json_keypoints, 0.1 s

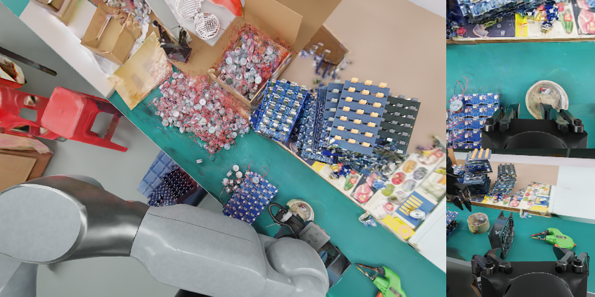R 290 -322 212, 77 23 -59, 28 -96 -2, 89. L 504 -30 95, 20 0 -98, -1 -100 -1, 37. Camera 559 113 719, -7 22 -97, 63 -75 -21
{"right": {"points": [197.3, -350.2, 282.7, 274.6, -269.7, 212.4, 305.1, -374.8, 210.7]}, "left": {"points": [479.4, -30.8, 212.7, 503.5, -58.6, 95.1, 504.1, -2.1, 95.4]}}

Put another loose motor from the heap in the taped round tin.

{"left": {"points": [489.7, 1.9, 220.0, 514.9, -25.5, 102.4, 513.5, 31.8, 102.7]}}
